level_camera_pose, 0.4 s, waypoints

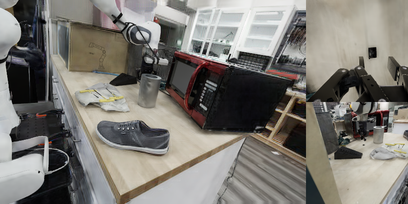R -6 250 891, 2 100 -2, -89 1 -46, 43. Camera 311, 7 37 93, 98 -19 0
R498562473502600498411501454043

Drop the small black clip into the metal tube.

R498577473505599491417499445044
